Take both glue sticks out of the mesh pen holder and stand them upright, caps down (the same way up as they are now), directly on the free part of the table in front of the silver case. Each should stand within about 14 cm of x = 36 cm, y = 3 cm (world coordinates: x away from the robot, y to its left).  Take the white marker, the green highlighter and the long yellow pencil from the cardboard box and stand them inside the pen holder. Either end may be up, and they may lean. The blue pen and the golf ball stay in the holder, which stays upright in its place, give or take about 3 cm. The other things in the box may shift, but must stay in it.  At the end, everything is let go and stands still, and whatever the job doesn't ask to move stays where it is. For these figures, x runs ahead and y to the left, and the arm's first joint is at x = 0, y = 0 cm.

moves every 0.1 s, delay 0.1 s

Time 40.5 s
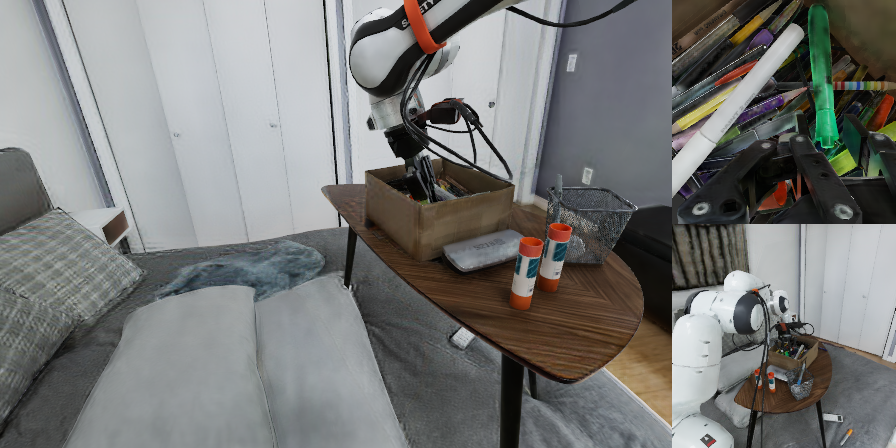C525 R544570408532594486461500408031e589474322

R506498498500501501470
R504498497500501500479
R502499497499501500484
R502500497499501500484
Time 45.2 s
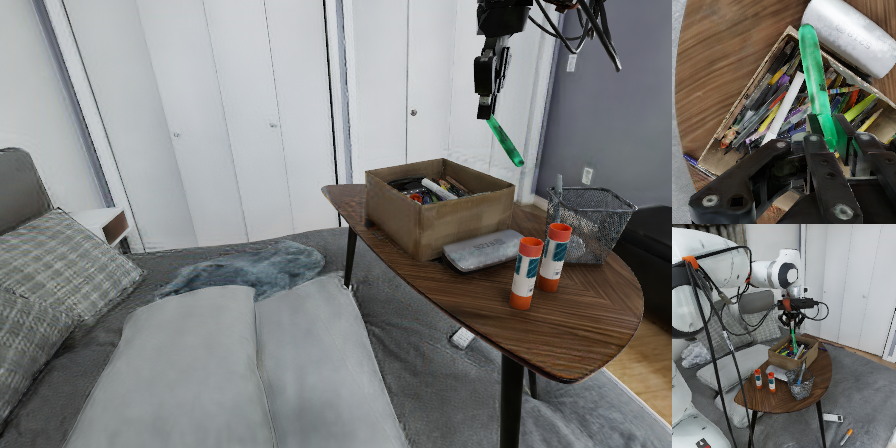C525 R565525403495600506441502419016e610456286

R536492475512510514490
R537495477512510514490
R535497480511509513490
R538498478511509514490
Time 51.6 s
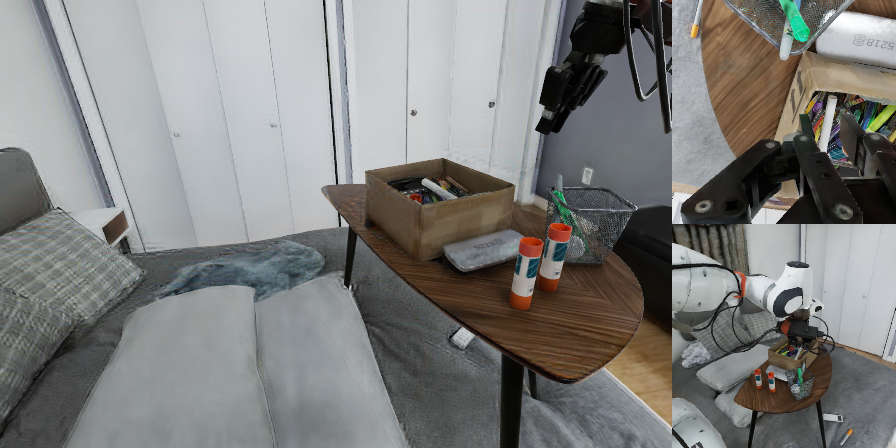C525 R585532397480596521417495444027e618456265

R474498535491504491500
R480498528494503492500
R478500531493503492500
R477502532492503492500
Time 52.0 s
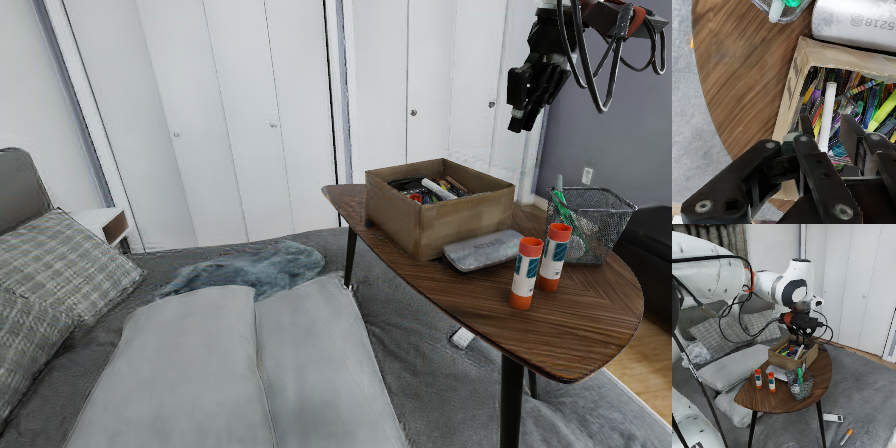C525 R577532405485598514416495446027e613455279

R473502536492503491500
R479502530494503492500
R477505532495503493500
R476508533495503493500
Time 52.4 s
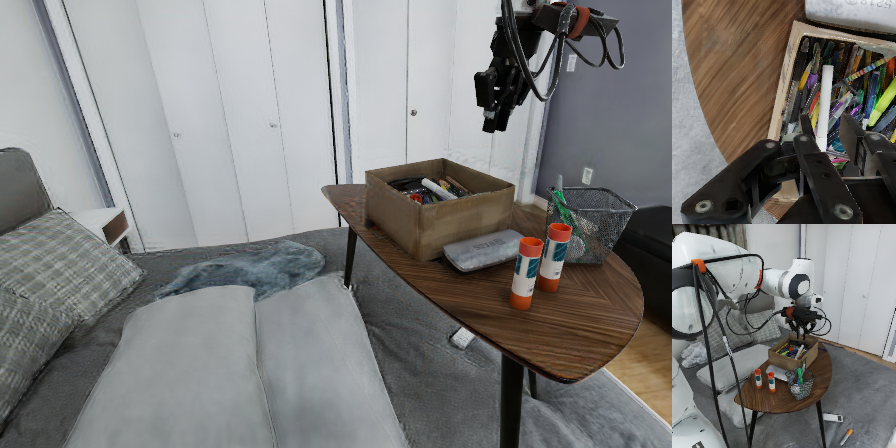C525 R569534412491599506415496448027e609457293

R473509535495503493500
R480506528496502494500
R479509530496502494500
R478512531496502494500
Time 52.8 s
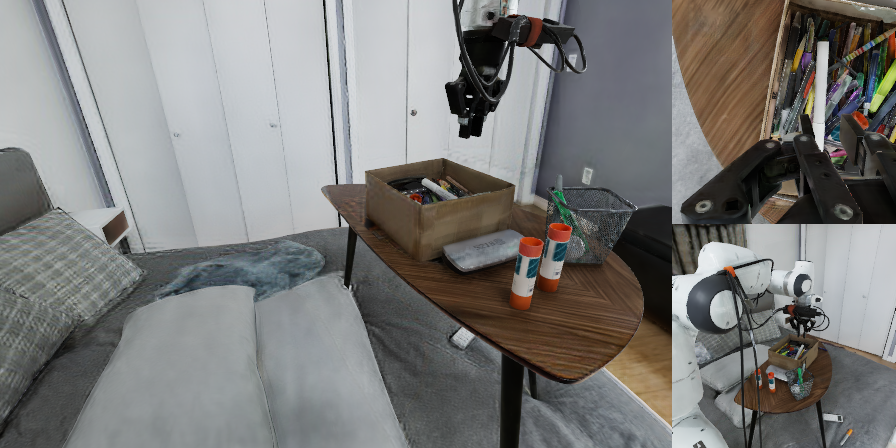C525 R562537419495600500414496449027e605461306

R474514535496502494500
R479511528498502495500
R479513530498502495500
R478515530497503494500
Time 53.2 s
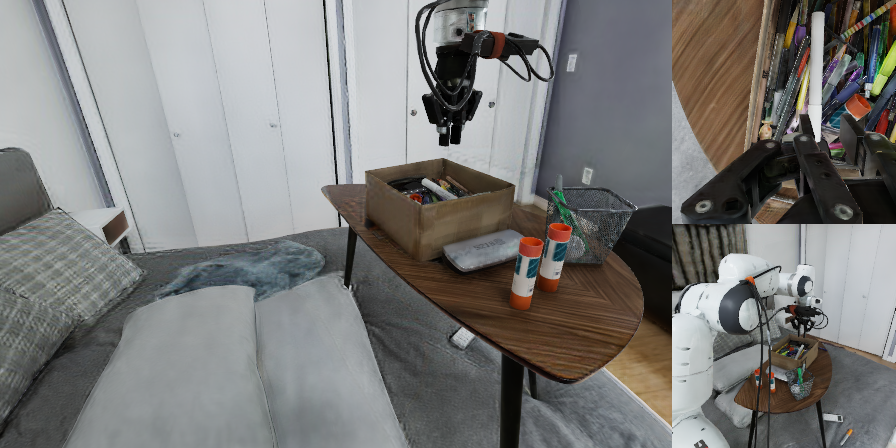C525 R554542426498600495414496450027e600468318

R477515531497503494500
R481512528498502495500
R487516522499502496500
R494516515500502496500
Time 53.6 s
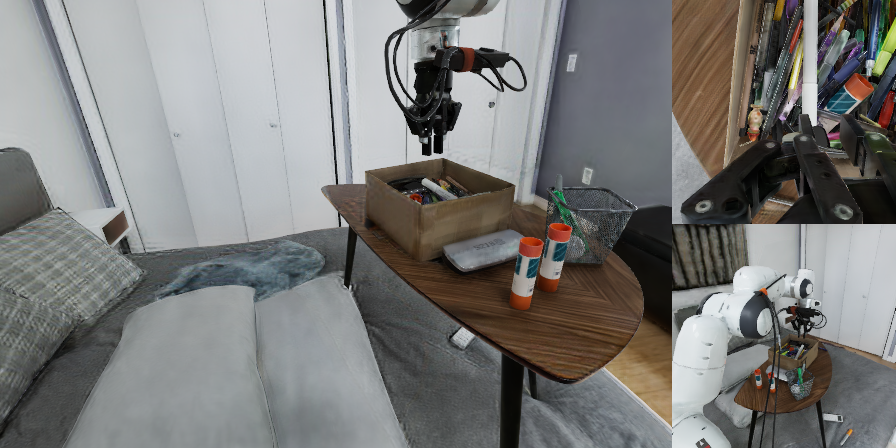C525 R548548432502600491413497451027e595476328

R499515510501502497500
R501512507501502497500
R501508506502502497500
R501506506503501498500
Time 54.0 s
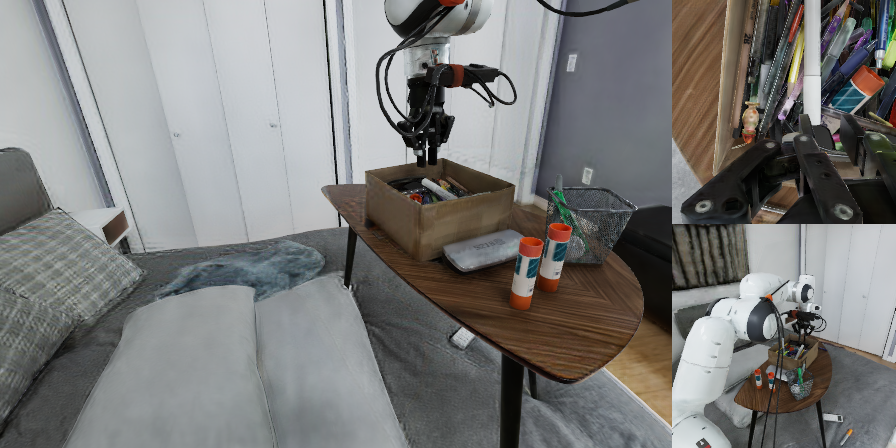C525 R547555434503599488413497451027e593480332

R500505507503501498500
R500505507504501498500
R500506507504501498500
R499507507504501498500
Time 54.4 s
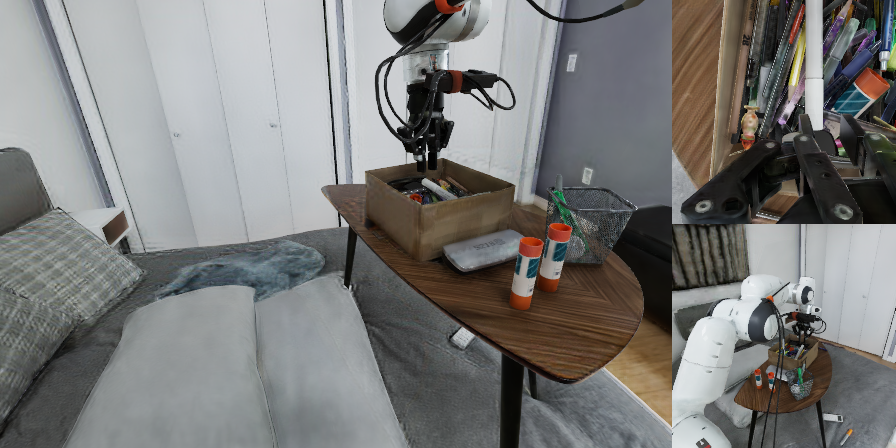C525 R547557434504599487413497452027e593481333

R500505507504501498500
R500502507504501498500
R501499506504501498500
R501498507504501499500
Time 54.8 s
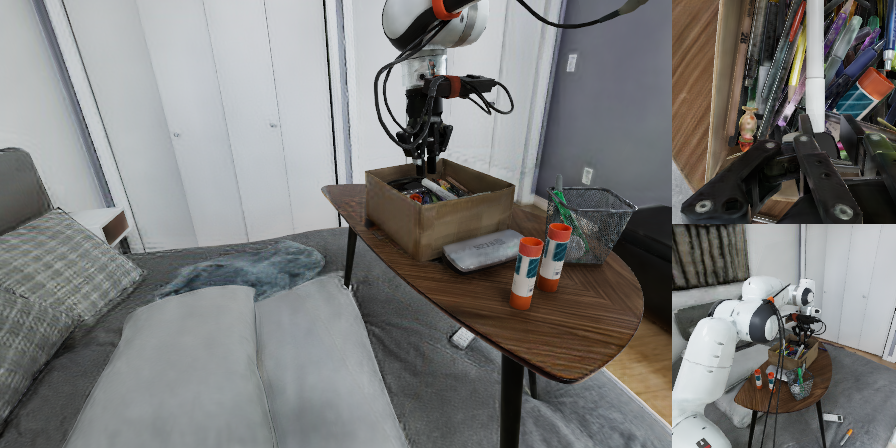C525 R547559434504599487413497451027e592482334

R501497507504501499500
R501497507504501499500
R500498505504501499500
R500498502
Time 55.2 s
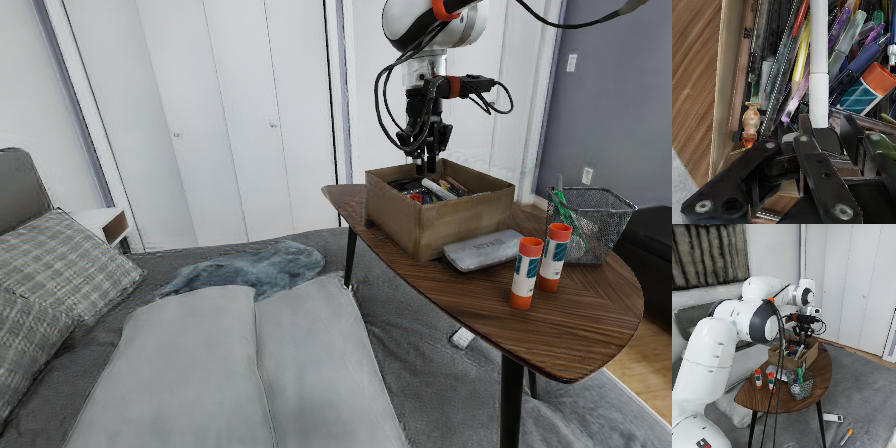C525 R547559435505599489412499452027e592482334

hold
R501499497
R502499497
R502499496
